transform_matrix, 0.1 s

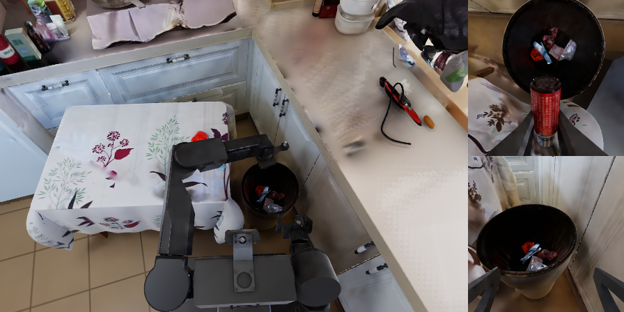R 286 -231 -77, 94 2 -34, 3 -100 1, 99. L 480 -126 31, 6 -13 -99, -94 -34 -1, 22. Camera -103 35 1054, 52 -2 -85, -3 -100 1
right matrix: 0.339 0.025 0.941 0.286 0.021 -1.000 0.019 -0.231 0.941 0.013 -0.339 -0.077; gripper: 0.099
left matrix: 0.334 -0.941 0.056 0.480 -0.933 -0.338 -0.126 -0.126 0.137 -0.010 -0.991 0.031; gripper: 0.022

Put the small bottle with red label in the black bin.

right matrix: 0.339 0.025 0.940 0.286 0.022 -1.000 0.019 -0.231 0.940 0.014 -0.340 -0.077
left matrix: 0.407 -0.912 0.058 0.479 -0.900 -0.411 -0.148 -0.169 0.159 0.008 -0.987 0.004; gripper: 0.017
